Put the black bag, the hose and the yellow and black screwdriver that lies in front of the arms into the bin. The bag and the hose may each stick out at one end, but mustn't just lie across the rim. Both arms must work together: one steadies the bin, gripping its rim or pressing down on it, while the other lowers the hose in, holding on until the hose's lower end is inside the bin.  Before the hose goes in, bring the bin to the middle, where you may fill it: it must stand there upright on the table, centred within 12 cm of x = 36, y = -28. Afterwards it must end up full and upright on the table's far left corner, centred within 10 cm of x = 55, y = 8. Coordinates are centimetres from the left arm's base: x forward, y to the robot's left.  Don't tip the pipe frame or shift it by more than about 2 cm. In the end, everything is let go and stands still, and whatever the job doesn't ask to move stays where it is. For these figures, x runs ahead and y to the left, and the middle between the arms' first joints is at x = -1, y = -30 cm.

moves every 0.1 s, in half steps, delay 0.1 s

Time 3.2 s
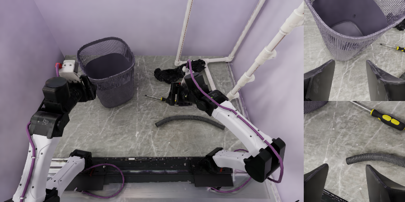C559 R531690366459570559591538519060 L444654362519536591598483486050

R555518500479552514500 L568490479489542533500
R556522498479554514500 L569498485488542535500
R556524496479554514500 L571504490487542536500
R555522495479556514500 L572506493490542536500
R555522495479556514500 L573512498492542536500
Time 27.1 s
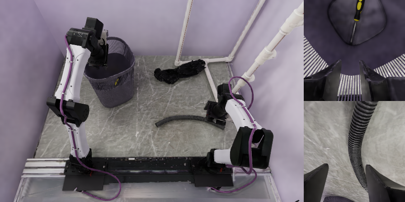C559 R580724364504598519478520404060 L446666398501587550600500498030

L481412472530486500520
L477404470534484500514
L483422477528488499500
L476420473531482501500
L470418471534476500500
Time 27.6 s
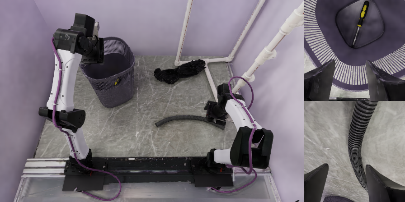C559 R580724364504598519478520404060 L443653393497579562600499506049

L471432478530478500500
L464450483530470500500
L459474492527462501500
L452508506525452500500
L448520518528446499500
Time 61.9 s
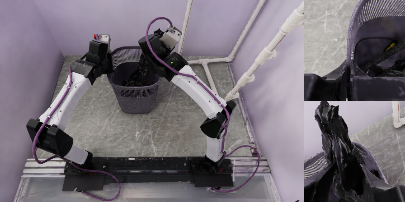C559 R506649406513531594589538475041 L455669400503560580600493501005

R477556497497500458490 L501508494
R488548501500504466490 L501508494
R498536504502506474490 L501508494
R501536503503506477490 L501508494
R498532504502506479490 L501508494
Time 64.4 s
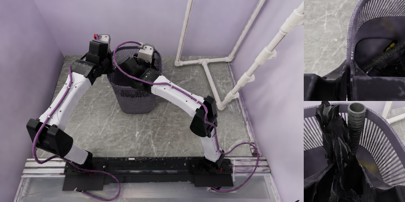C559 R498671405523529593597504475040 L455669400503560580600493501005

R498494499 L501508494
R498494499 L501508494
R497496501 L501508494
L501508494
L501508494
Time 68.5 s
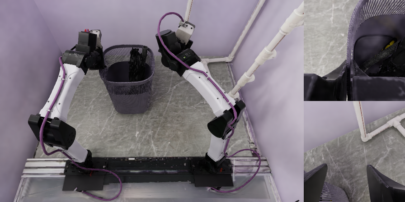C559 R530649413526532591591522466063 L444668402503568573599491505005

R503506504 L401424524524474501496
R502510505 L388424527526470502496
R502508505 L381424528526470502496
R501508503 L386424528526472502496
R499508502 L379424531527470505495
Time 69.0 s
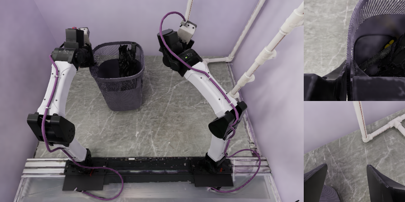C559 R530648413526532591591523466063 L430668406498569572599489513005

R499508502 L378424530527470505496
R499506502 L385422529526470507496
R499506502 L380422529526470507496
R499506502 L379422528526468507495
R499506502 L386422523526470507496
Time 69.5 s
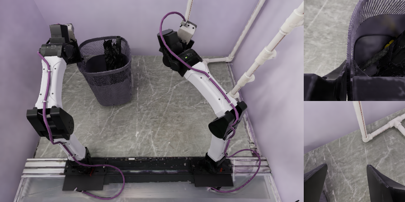C559 R530649413526532591591523466063 L414668411490569572597490523005

R499506502 L381422523526470507496
R499506502 L379422524525470509496
R499506502 L392422520525472509496
R499504502 L389422518525470509496
L388422515524470510496
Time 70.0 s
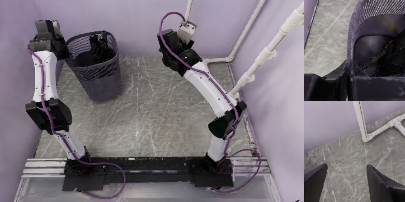C559 R530649413526532591591523466063 L399668416483568571594490533005

L385422516524470510496
L383422515524470510496
L401424507524472510496
L420424501522476509496
L442440494522480509496
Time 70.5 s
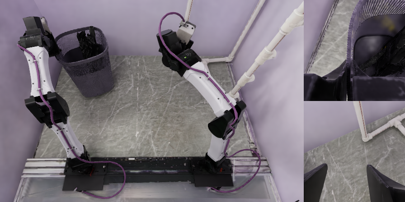C559 R530650413526533591591522465063 L386669420477568570591490540005

L454454493522482509496
L456464490522482509496
L457470491519482510496
L455476494517482511496
L454480498515482510496
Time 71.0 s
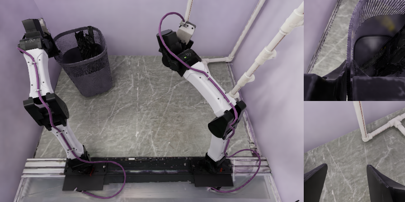C559 R530650413526533591591522465063 L386669420476565572591490540005

L454484496513482509496
L457488491509482509496
L459494487506482510496
L459498487504482509496
L459498487502482508496
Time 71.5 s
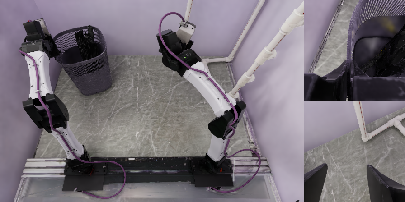C559 R530650413526533591591522465063 L385669420475561575592490539005

L459498487501482507496
L459498487499482506496
L459498487499482506496
L460498486499482506496
L462498487499482506496
L462498487499482506496
L461498488499482506496
L461498488499482506496
L462498487499482506496
L462498487499482506496
L479494493500492504496
L498490499499500502496
L498486499499500502540
L495482497499498502540
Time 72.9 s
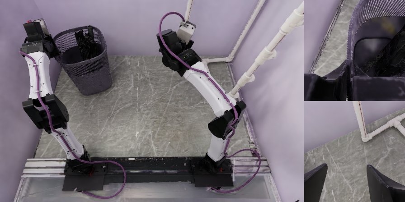C559 R530649413527533591591522465063 L385670421475561575592490539011

L488476493501496503534
L490450493507496504500
L496434478509496505500
L502420462509496505500
L508392446511496506500
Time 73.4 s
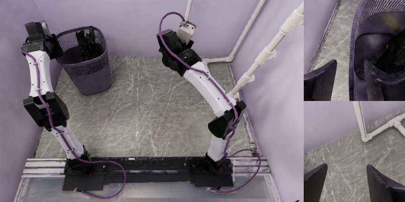C559 R530649413527533591591522465063 L386673420476566571592491539045

L513364432512496507500
L509362441518496509500
L510372439520496509500
L510396438519496508500
L511410440516496508500
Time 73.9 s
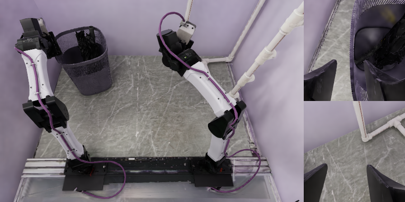C559 R530649413527533591591522465063 L388665413476567570592491539045

L508420446516496508500
L507426452516496508500
L505430457516496508500
L503428461516496508500
L502426462518496509500
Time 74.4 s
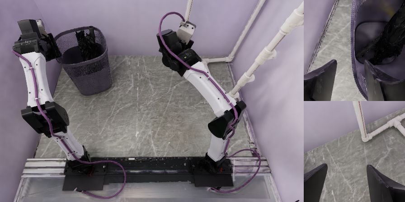C559 R530649413527533591591522465063 L390663408477567570592491539045

L503426461519496508500
L504428463519496508500
L500426470519496508500
L499428477519496508500
L497432480518496509500
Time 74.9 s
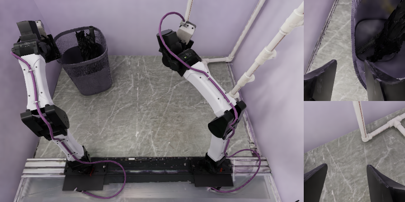C559 R530649413527533591591522465063 L391662405476567570592491539045

L497432480518496509500
L497432480519496508500
L496436482516496508500
L496446486514496508500
L493466496509496505500
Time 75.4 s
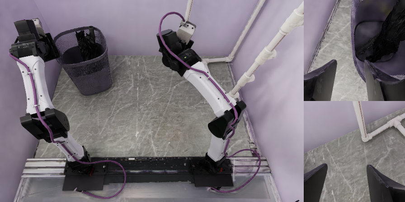C559 R530649413527533591591522465063 L392655403475562574592491539045

L493490501
L493504505
L496508507
L499508506
L499508506
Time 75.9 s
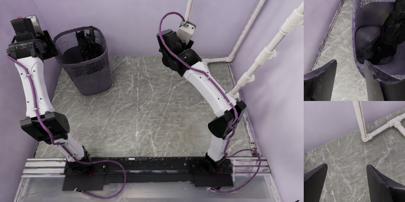C559 R530649413527533591591522465063 L391652402473560575591491539045

L497508505
L497508505
L499508506
L500506504
hold
hold
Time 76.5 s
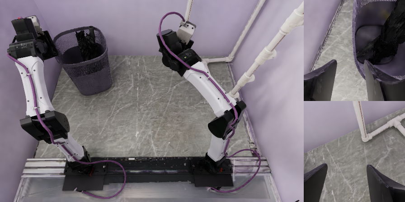C559 R530649413527533591591522465063 L391653403473561575591491540045

hold
hold
hold
hold
hold
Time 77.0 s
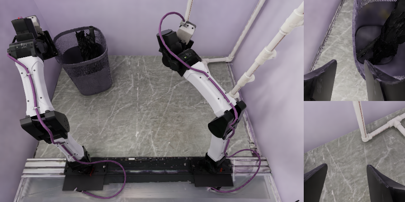C559 R530649413527533591591522465063 L391653403473561575591491540045

hold
hold
hold
hold
hold
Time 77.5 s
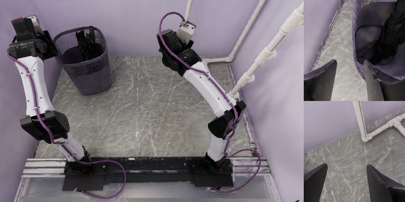C559 R530649413527533591591522465063 L391653403473561575591491540045

hold
hold
hold
hold
hold
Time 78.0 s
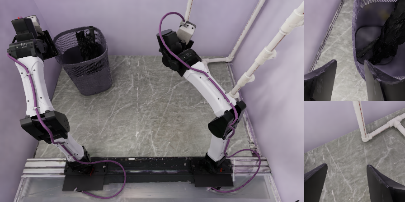C559 R530649413527533591591522465063 L391653403473561575591491540045

done
